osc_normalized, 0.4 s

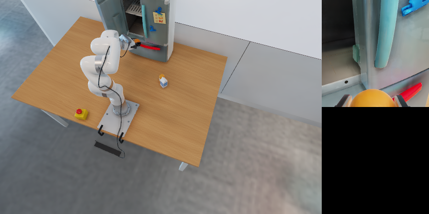R 469 60 251, 78 -42 -46, -48 -88 -1, 46. Camera -451 -514 1257, 42 17 -89, 37 -93 -1

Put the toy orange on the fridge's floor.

[0.114, 0.119, 0.080, -0.008, -0.005, 0.184, 0.98]
